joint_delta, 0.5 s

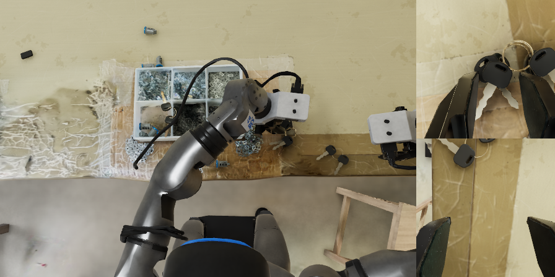R joints -109 -85 118 42 50 -28 90, 262 -304 68, -4 28 -96, 100 7 -2, 55. L joints -98 3 -56 54 -15 36 -69, 312 -126 21, -11 -56 -82, -98 18 1, 30. Camera 138 -1 690, 21 5 -98, 0 -100 -5

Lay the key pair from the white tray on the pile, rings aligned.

L484512502489497514486499
